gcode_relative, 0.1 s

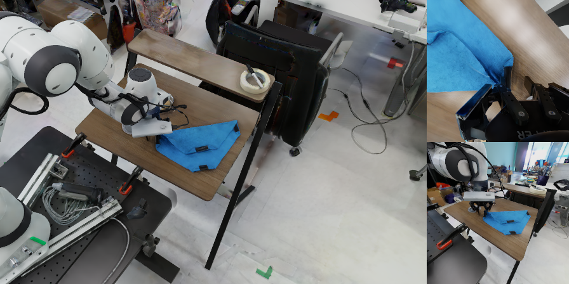R 527 -24 22, -1 2 -100, -71 70 2, 41. Camera 34 -646 1135, 45 31 -83, 57 -82 0

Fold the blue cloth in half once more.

G91 G1 X0.2 Y0.1 Z-1.1 A0.0 B0.0 C0.0 S39.9
